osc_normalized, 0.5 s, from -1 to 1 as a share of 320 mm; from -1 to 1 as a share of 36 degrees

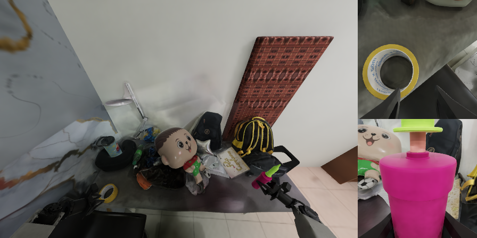R 427 -466 163, 79 61 0, 61 -79 0, 46. L 329 530 138, 45 -35 -82, -62 -79 0, 41. Base. Camera 153 60 878, 79 1 -61, 0 -100 0

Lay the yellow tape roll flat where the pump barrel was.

[0.000, 0.000, 0.000, 0.000, 0.000, 0.000, 0.28, -0.019, 0.054, -0.023, 0.001, 0.012, 0.036, 0.10, 0.000, 0.000, 0.000]
